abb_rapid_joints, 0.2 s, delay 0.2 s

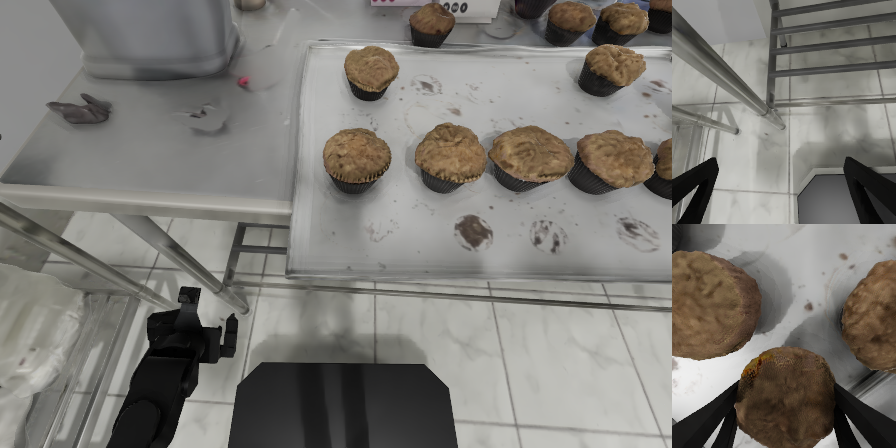R joints -111 87 113 -91 -88 46 70, 458 -469 52, 19 21 -96, 76 -65 1, 65. L joints -30 -10 2 104 1 1 -32, 350 278 -299, 67 10 -73, -3 -99 -16, 99. Torso joints 100. Base. Camera 220 24 298, 50 0 -87, 1 -100 0
T_ROB_R: MoveAbsJ [-110.6,87.2,112.6,-90.7,-87.8,45.9,70.0], vmax, fine, tool0;
T_ROB_R: g_MoveTo 65.0;
T_ROB_L: MoveAbsJ [-30.3,-9.8,2.2,104.0,0.6,1.0,-31.9], vmax, fine, tool0;
T_ROB_L: g_MoveTo 99.2;
Set_torso [100.0];
Set_base [0.0,0.0,0.0];

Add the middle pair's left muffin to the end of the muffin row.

T_ROB_R: MoveAbsJ [-109.9,87.2,113.1,-90.7,-86.9,45.8,68.7], vmax, fine, tool0;
T_ROB_R: g_MoveTo 62.4;
